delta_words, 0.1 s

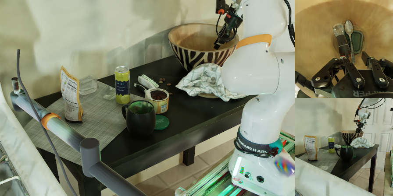R 314 744 1599, -44 90 3, 17 5 98, 41. Camera 855, 0 54 84, 100 0 0

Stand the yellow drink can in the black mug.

R left 2 up 2 near 2 tipaway 0 close 1
